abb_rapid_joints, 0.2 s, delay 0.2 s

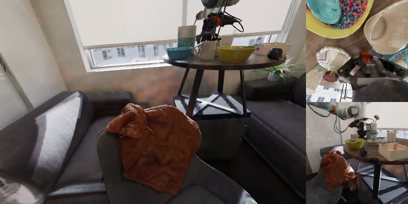R joints -8 34 -6 -72 0 118 8, 759 -174 49, 18 -9 -98, 33 94 -2, 29. Camera 177 522 148, 78 -41 -47, -49 -87 -6
MoveAbsJ [-7.9,34.2,-5.8,-71.6,-0.1,117.9,8.1], vmax, fine, tool0;
g_MoveTo 28.9;

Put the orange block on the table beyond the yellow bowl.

MoveAbsJ [-8.6,36.1,-5.7,-68.8,1.6,117.4,7.2], vmax, fine, tool0;
g_MoveTo 0.0;
